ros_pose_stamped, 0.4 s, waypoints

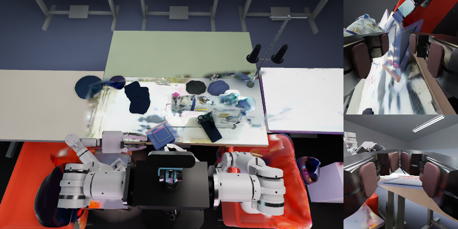R 319 51 57, 56 74 38, 80 -60 0, 17. L 343 190 59, 12 -96 -25, -54 15 -83, 52. Camera -129 -10 1393, 46 2 -89, 2 -100 -1
right_pose: {position: {x: 0.3188, y: 0.0513, z: 0.0573}, orientation: {x: -0.497, y: -0.248, z: -0.745, w: 0.370}}
right_gripper: {position: 0.0170}
left_pose: {position: {x: 0.3430, y: 0.1904, z: 0.0594}, orientation: {x: 0.259, y: -0.748, z: 0.598, w: 0.126}}
left_gripper: {position: 0.0516}

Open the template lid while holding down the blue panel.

right_pose: {position: {x: 0.3187, y: 0.0513, z: 0.0573}, orientation: {x: -0.497, y: -0.248, z: -0.745, w: 0.370}}
right_gripper: {position: 0.0171}
left_pose: {position: {x: 0.3288, y: 0.1763, z: 0.0562}, orientation: {x: 0.245, y: -0.740, z: 0.614, w: 0.122}}
left_gripper: {position: 0.0466}
